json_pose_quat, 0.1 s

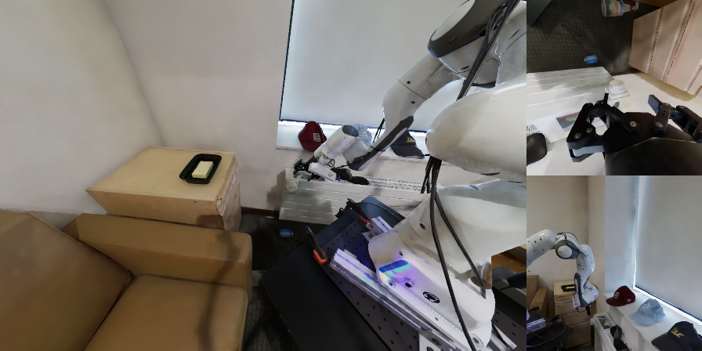R 481 -154 -41, 38 15 -91, 59 71 37, 85. Camera 72 400 480, 63 -45 -63, -54 -84 5
{"arm": {"position": [0.481, -0.154, -0.041], "rotation": [0.156, 0.350, 0.912, 0.143], "gripper": 0.085}}

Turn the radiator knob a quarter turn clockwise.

{"done": true}
